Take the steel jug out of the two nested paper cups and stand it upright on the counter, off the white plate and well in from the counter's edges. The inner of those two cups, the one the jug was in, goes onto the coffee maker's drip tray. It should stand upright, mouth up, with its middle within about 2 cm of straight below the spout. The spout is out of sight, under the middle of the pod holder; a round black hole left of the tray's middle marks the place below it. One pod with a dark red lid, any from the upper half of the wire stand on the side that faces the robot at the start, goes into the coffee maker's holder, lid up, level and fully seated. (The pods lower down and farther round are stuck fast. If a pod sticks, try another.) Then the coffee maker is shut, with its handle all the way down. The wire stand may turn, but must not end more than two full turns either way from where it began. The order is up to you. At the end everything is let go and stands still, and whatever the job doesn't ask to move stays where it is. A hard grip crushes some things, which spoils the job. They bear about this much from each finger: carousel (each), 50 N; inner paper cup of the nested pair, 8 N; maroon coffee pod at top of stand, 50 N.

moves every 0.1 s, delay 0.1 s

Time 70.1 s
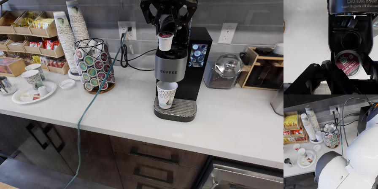C537 R521526365508587549597505476049e401470296

R505511475488499498490
R504509479490499498490
R503507483492499498490
R502505487494499498490
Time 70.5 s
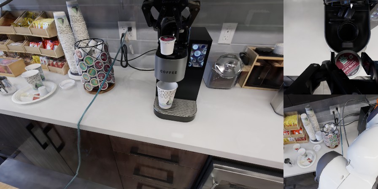C537 R522528361509590542597502475049e402470296

R501503491496499499490
R500501495
hold
hold
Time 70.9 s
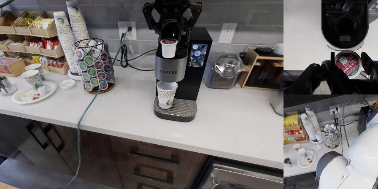C537 R522529358509592538597500476049e402470296

hold
hold
hold
hold
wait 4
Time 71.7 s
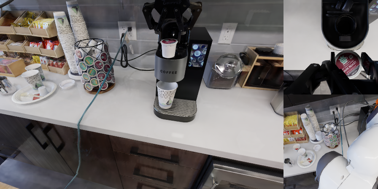C537 R522529358509592538597500476049e402470296

R505501514
R509503528
R513504537
R513506532
R514507530
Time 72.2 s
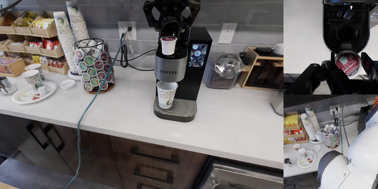C537 R523529364509592539597500477049e404472297

R514506526
R513505524
R512504522499500499490
R510503519
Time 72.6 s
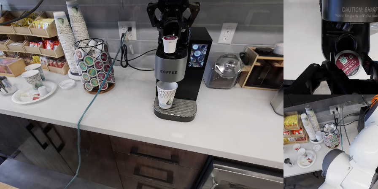C537 R525530371509592539597501477049e408477301

R509503517
R508503516
R507503515
R506503515
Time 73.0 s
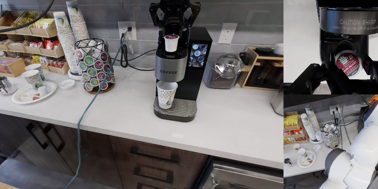C537 R527530374509592539597500477049e411481303

R505504515
R504503512
R503503510
R503503507
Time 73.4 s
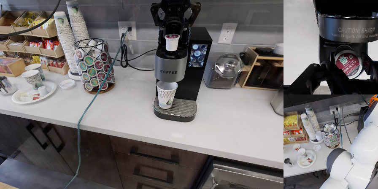C537 R528531376509592539597500477049e412483304

R502503506
R501503506
R501503505
R500502504
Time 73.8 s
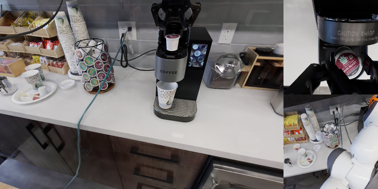C537 R529531378509592539597500477049e413484305

hold
hold
R501499497
R501499498
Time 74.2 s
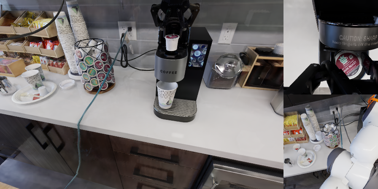C537 R529532379509592538597500477049e413485305

hold
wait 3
R499506500
R499511500
R499516500
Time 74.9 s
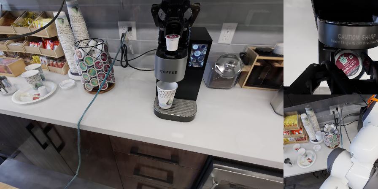C537 R529532378509592538597500477049e413485305

R499519500
R500521500
R500520500
R500518500
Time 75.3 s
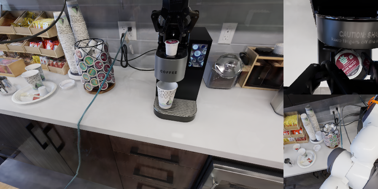C537 R529536378508592537597501476049e413486306

R499513500
R499510500
R499509500502498498490
R499509500502498498490
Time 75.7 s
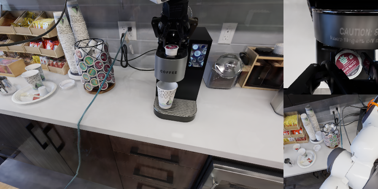C537 R529541378508593537597501475049e413486306

R498510500502498498490
R498510500502498499490
R498507501502498499490
R498504501502498498490
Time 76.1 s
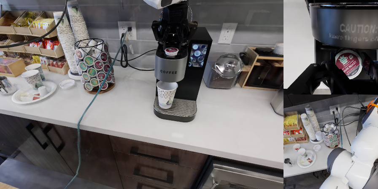C537 R529543378508593537597501475049e413486306

R498503501502498498490
R498503501502498498490
R498502501502498499490
R498501500502498498490
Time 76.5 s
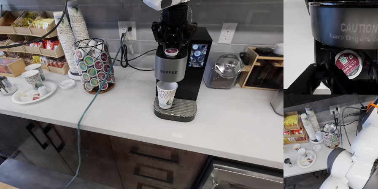C537 R529544378509593537597501476049e413485306

R497500500502498499490
R496500500
R496499499
R496498499
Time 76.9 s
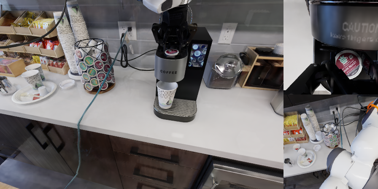C537 R529545379509592538597499477049e413485306

R497498499
R499498499
R499499499
R499499499
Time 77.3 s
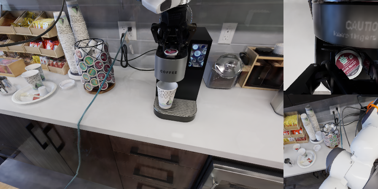C537 R529544379509592538597499477049e412484305

R499499499
R499499499500500501514
R499499499500500501513
R499500499500500501513
hold
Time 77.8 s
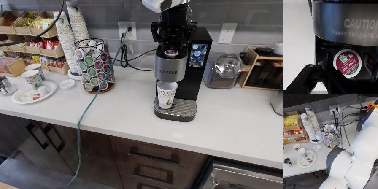C537 R529544378509592538597500477061e412484305

R499502502
R500502502
R500502502
R501501501
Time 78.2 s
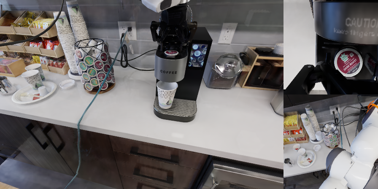C537 R528544378509592538597500477062e412484305

hold
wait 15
R498486494500500499500
R494472486499499498500
R485467476498497494500
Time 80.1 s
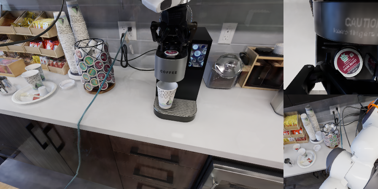C537 R529543378509592539597500477062e412483305

R474466467496495492500
R465471460494494490500
R466481465494495491500
R459486470492493487460
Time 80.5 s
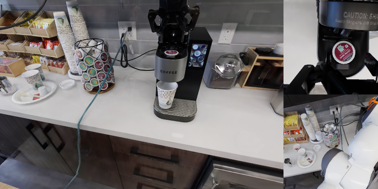C537 R527533372514591539598494480062e406476301

R453488476489491482460
R448489486488489478460
R441489495487487476460
R441488503487486475462
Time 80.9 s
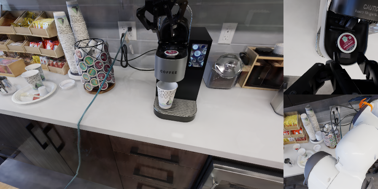C537 R519528369526590534596476488033e393465298

R445488505487486475473
R454488509487487475482
R462487512488487475493
R471486519489488475500
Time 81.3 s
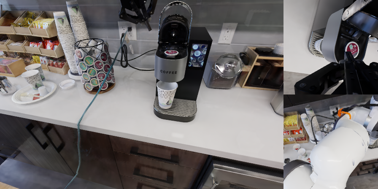C537 R508523375544585530588453505000e379458295

R479485526490488475500
R486485532490489476500
R492484536491489477500
R495488528494492483500
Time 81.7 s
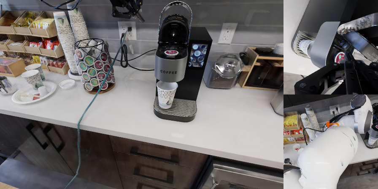C537 R503519385560575527572434521000e374456295

R503490530495493486500
R512492534496493487500
R519491541495493486500
R517493535497495489500
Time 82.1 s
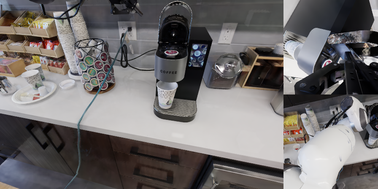C537 R502515393569567528560426530000e375457296

R522495537498496491500
R526495538498496493500
R531494541498496492500
R527496534498497494500
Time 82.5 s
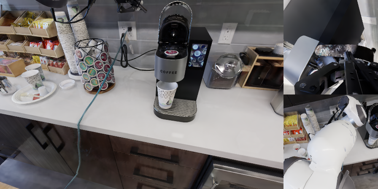C537 R507514404572562530553422534000e381460302

R529501532497498494500
R530503529497499495500
R530503527497499495500
R526503523497499495500
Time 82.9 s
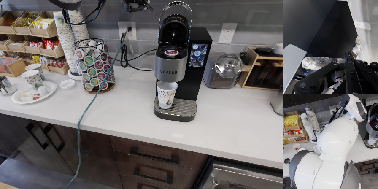C537 R514515412573560531550421534000e388466307

R523504517496499495500
R520505512496499496500
R517505509496499496500
R515504507496499496500e506512514
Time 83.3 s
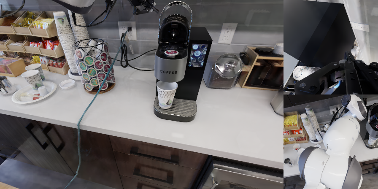C537 R519517417574559532549420534000e394471312

R512503506496499496500
R510503506496498497500
R508503507497498497500
R509503507497498498500
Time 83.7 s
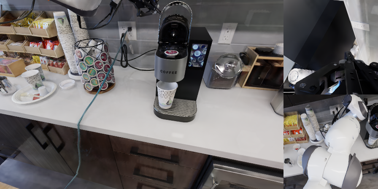C537 R523519418575558530548420535000e396474314

R507502506498498498500
R504501505498498498500
R502500504498498498500
R500499504498498498500
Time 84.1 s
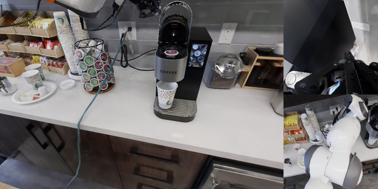C537 R525520419576558530548419535000e397475315

R500498504498498498500
R499498504498498498500
R499498504498498499500
R500499503
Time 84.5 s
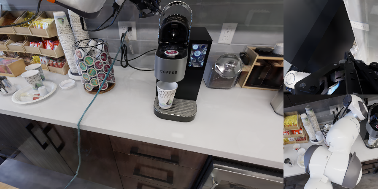C537 R525520419576558530547419536000e397475316

hold
hold
hold
hold
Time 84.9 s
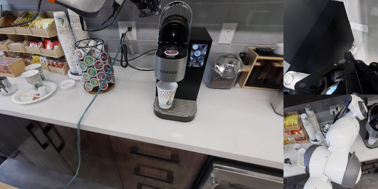C537 R525519420576558530546420537000e397476316

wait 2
R500497490
R500494481
R498489469
R494485459
R487485450
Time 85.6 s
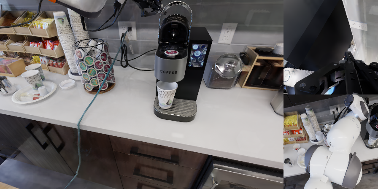C537 R527518417576557531546419537000e397475315

R481486445
R476493441
R475500436498500502500
R476510434498501503500
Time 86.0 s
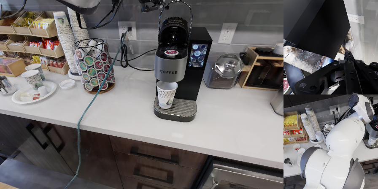C537 R527513406577555532544418536000e393469309

R476517433498501503500
R476526436497501503500
R476531440497501503500
R477526455497500502500
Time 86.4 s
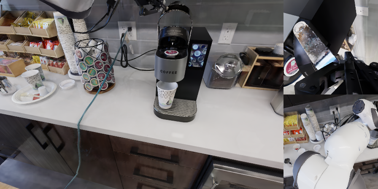C537 R525515392577556532545418535000e389464302

R478526462497500502500
R479524468
R480524471
R481519476
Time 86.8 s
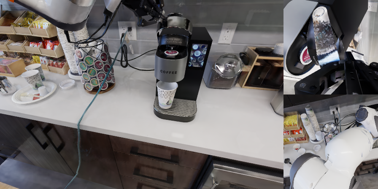C537 R524521383576557532545419538000e387462299

R482517479
R483515482
R484514483
R484511486
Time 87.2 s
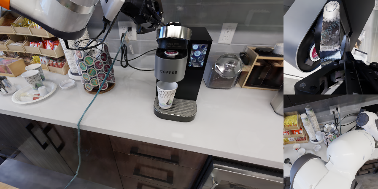C537 R523525379576557532545419538000e386461298

R485511487
R485510488
R485511488
R485512487
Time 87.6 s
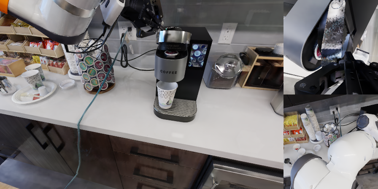C537 R523527377576557531545419538000e386461298

R485511488
R485509490
R486507492
R486506494
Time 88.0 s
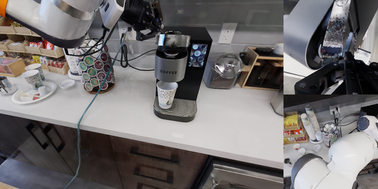C537 R522529376576557531545419538000e386461298

R486505494
R486505494
R487504495
R489502495
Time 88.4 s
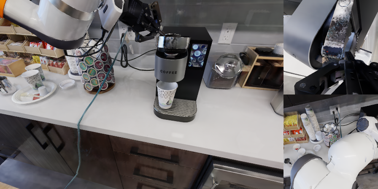C537 R521530375576557531545419538000e386461297

R493501497
R495502498
R499504498
R501504499
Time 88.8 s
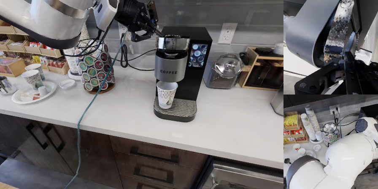C537 R518529374576557531546419537000e384460296

R502504499
R503504500
R503504500
R503504500
R503504500
R503504500
R503504500
R497489497
R491474495
R473460489500501500540
R455447483500500499540
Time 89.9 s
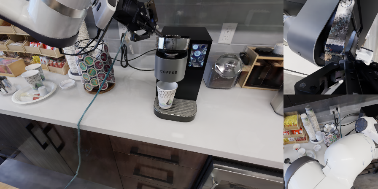C537 R518529373575558530547420537002e382459295

R441439478500499498540
R451450480500499498540
R447451479500498499540
R463466486500498499540
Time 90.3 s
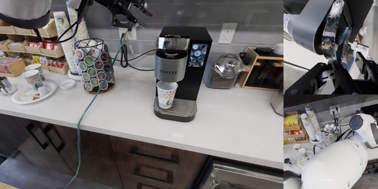C537 R506516368576558529547420536038e369454288

R475475493500498499540
R487483498500498499537
R495486502500498499527
R499486505500498498518
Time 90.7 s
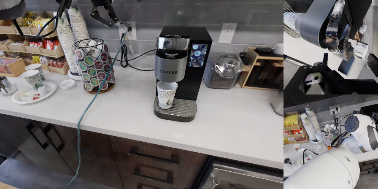C537 R498513364575559529548420537076e360452283

R500485506501498498508
R500485505
R502487503
R503490502
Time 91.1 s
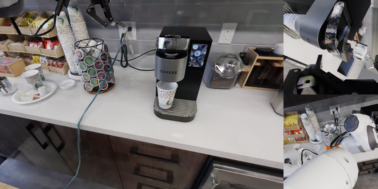C537 R497511365575559530547420537089e359452282

R503495501
R503499501
R503501500
R503501500
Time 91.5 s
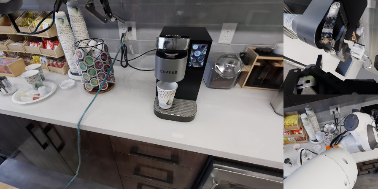C537 R497509365576558531546420537089e359452282

R503501500
R502501500
R502501501
R502501502
R502501502
R502501502
hold
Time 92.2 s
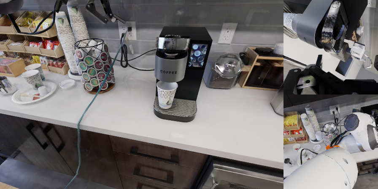C537 R498509365576558530546420537089e359452282

hold
hold
hold
hold
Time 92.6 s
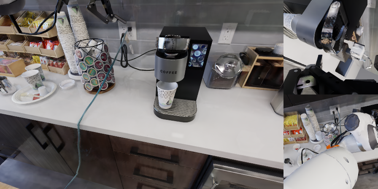C537 R498509366576558531546419537089e360452283

hold
hold
hold
hold
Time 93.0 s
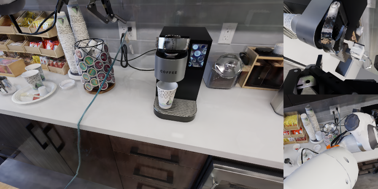C537 R498509366576558531546419537089e360452283

hold
hold
hold
hold
